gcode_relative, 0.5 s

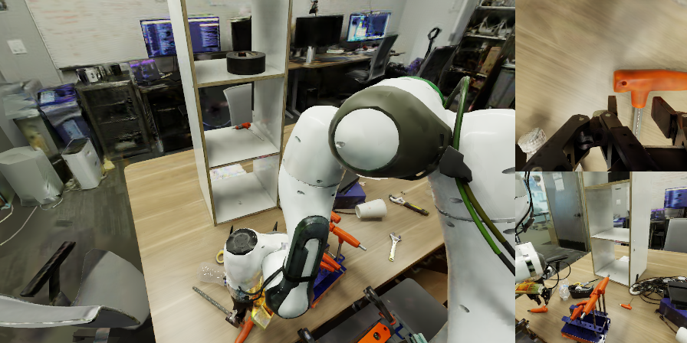R 355 247 53, 0 -1 -100, -50 87 0, 35. Camera 28 368 832, 73 -36 -59, -44 -90 0

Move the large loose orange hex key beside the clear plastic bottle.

G91 G1 X19.3 Y21.6 Z-14.4 A0.4 B-0.2 C0.8 S35.6
